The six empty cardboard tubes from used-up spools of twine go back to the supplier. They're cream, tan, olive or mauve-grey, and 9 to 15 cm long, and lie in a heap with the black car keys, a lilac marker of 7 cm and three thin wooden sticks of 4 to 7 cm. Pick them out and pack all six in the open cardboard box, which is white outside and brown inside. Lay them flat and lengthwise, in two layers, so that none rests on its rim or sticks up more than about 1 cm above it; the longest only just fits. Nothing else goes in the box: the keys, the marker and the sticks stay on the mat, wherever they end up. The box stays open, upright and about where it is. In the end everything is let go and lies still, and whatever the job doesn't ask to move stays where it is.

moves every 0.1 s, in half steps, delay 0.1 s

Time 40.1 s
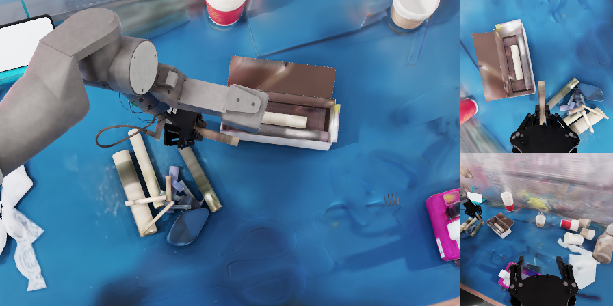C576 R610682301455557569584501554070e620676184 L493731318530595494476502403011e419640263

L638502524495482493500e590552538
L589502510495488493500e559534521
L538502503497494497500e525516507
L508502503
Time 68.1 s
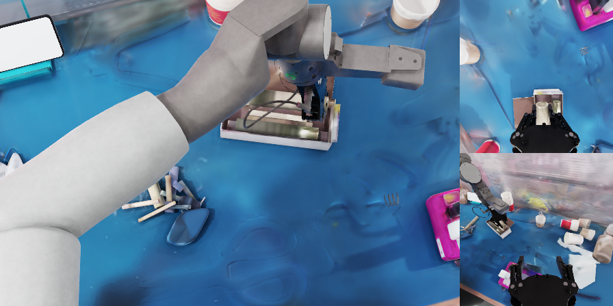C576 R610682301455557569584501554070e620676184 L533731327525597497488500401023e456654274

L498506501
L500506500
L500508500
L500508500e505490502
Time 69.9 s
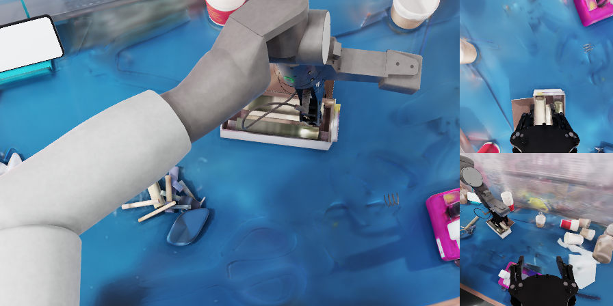C576 R610682301455557569584501554070e620676184 L533734327524597497487500401032e457652274

L498488501
L498476501
L501470502
L503480501
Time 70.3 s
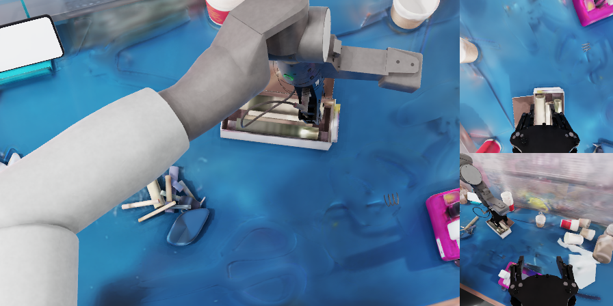C576 R610682301455557569584501554070e620676184 L532732327524597497487500401032e457651274

L503492501
hold
hold
L500498500e500498500
L491498504502506499500e494496500
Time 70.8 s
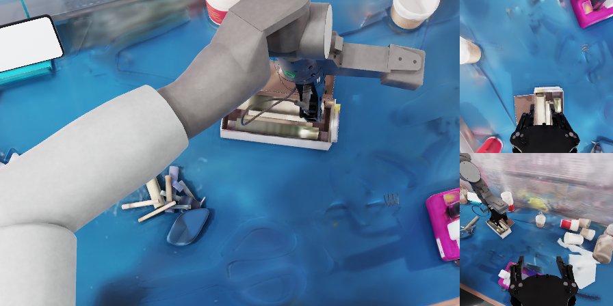C576 R610682301455557569584501554070e620676184 L532730327524597497487500401032e456650275

L477500508505514502500e485492500
L465502510507520501500e476486499
L456502508507526501500e467482499
L443502509508530503500e460478497
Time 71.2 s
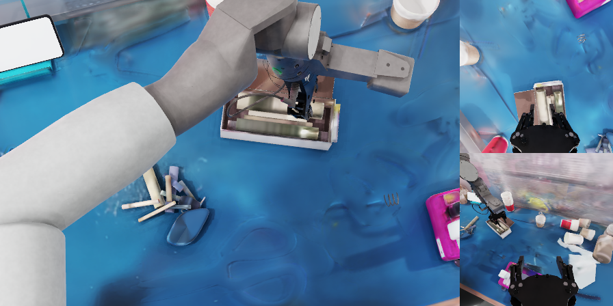C576 R610682301455557569584501554070e620676184 L527730328524597498473504404032e452648274

L434502504508534503500e455476495
L425504497508538503500e449474493
L415506488506540504500e446470490
L409506480502540506500e447470488
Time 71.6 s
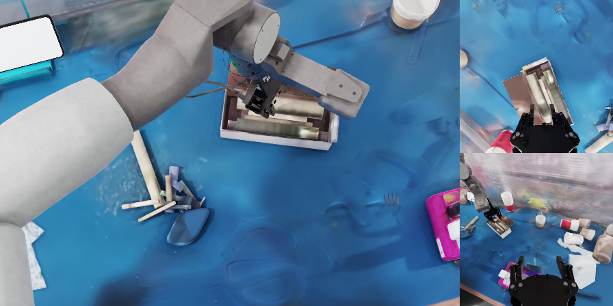C576 R610682301455557569584501554070e620676184 L515731328522598497451508413032e444644274

L406504472500542504500e448470485
L405504464495542504500e449470482
L403502456493540505500e450470480
L405502451493538503500e451472477
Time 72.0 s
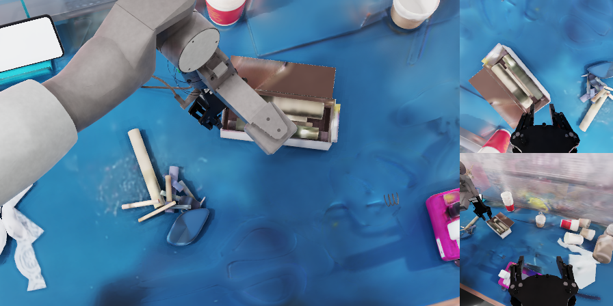C576 R610682301455557569584501554070e620676184 L496732321517598489427505432032e433638271

L410500447492534501500e453472476
L414498445489532500500e458476477
L424496448488528498500e463480479
L434496452491522499500e470482480
